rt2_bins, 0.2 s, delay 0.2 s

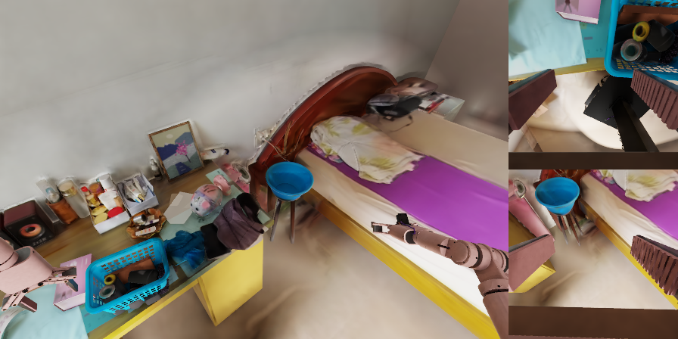R 577 -459 143, 73 0 -68, 0 -100 0, 81. L 309 511 221, 0 0 -100, 52 -86 0, 81. Base. Camera 58 -1 869, 75 0 -66, -1 -100 -1

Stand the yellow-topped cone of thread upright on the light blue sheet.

0 128 128 128 128 128 128 0 128 128 128 128 128 128 0 136 126 125
